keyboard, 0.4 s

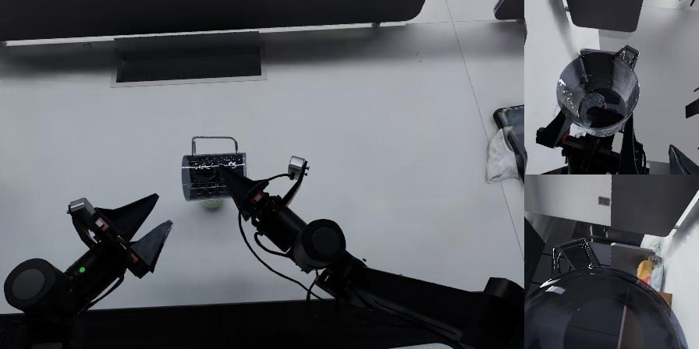R -68 614 265, -74 -12 67, 1 98 19, 73. L -171 602 200, 66 9 75, -1 -99 13, 87. Camera 864, -2 91 40, 100 2 0

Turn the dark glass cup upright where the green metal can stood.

R> x40
